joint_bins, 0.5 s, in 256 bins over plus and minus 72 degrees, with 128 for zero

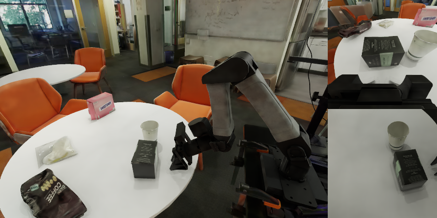R joints -12 133 29 70 -21 -11, 376 -26 28, 83 19 -52, 20 -98 -3, 44. Camera 224 456 573, 31 -82 -49, -94 -35 -3

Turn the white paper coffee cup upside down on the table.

133 133 146 122 132 130 153
